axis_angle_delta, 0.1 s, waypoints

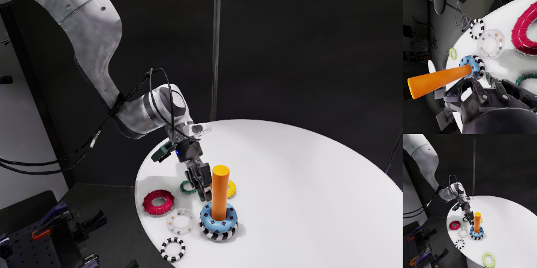R 509 -164 53, -14 -66 -74, 15 72 -67, 36. Camera 193 -486 503, 60 64 -48, 73 -68 0

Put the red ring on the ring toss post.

position: -1.6 4.0 2.1; rotation: -0.63 0.56 -0.54 1.0; gripper: 3.6
